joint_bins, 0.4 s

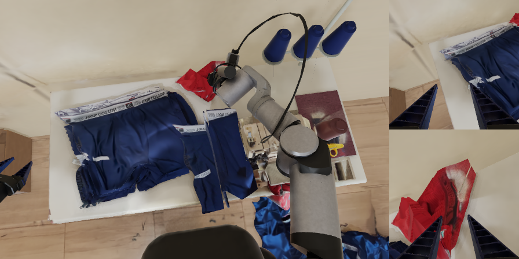R joints -79 -34 78 -43 -74 42 -32, 623 -188 54, 54 2 -84, -32 -92 -23, 45. L joints -51 122 -91 -105 31 -25 29, 368 476 223, 74 -27 -62, -34 -94 0, 58. Camera 189 -27 978, 26 -4 -96, -14 -99 0

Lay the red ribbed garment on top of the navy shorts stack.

129 132 127 135 126 126 124 111 128 128 128 128 128 128 128 142
